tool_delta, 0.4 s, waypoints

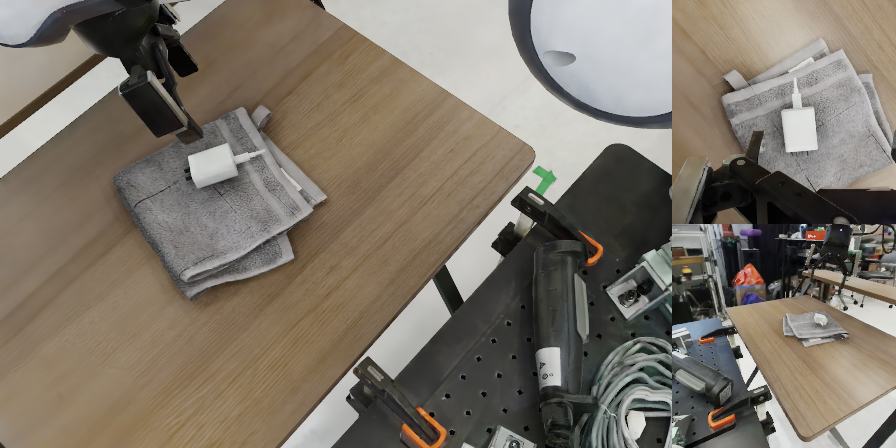R -140 633 477, 38 92 -7, 15 -13 -98, 90. Camera 781, 0 88 48, 100 0 0

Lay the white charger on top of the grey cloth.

R501500498500500500499
